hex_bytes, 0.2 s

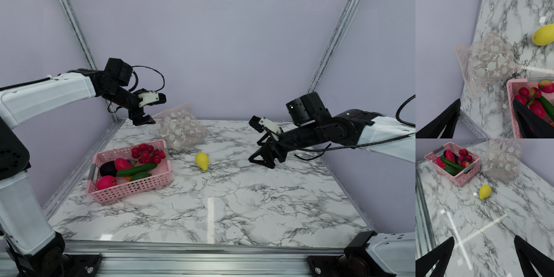R 170 366 369, -61 71 34, 52 3 85, 92. L -229 342 561, 37 75 55, 23 50 -83, 87. Camera 574, 1 65 76, 100 -2 0

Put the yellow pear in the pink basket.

8097FF7BC81083D7E503A8D38B77FF7AA70F6A4005
